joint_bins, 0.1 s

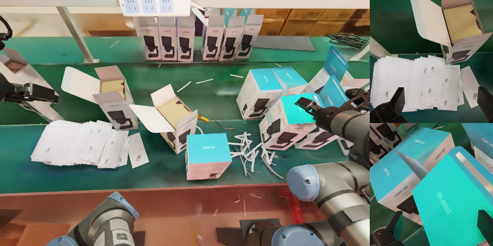R joints -86 -59 -143 -17 79 37, 421 -476 287, 76 -14 -63, -46 -80 -38, 87. L joints -46 -53 -110 -85 71 40, 371 375 419, 48 1 -88, 0 -100 -2, 88. Camera 73 2 755, 54 -4 -84, -4 -100 2

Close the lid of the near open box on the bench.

121 121 126 138 138 122 255 128 128 128 128 128 128 255
